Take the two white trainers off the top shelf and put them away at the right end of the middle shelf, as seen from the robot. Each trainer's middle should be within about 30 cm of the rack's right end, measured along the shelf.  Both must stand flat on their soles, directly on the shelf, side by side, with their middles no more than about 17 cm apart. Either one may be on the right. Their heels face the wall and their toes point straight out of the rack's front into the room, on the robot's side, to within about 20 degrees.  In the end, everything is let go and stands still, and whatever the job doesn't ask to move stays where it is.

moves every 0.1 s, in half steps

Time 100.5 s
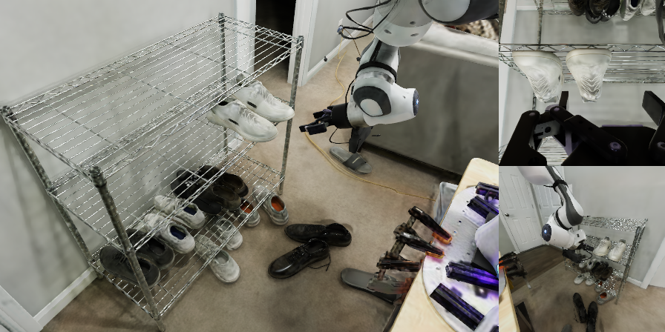C544 R549665475432554550441500419088e586527386

hold
hold
hold
hold
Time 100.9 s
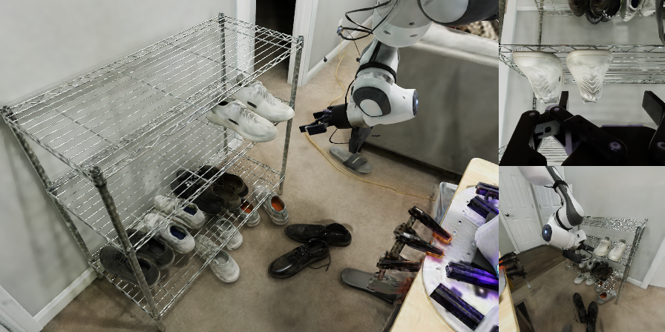C544 R550665475433555550441501419088e586528386

done
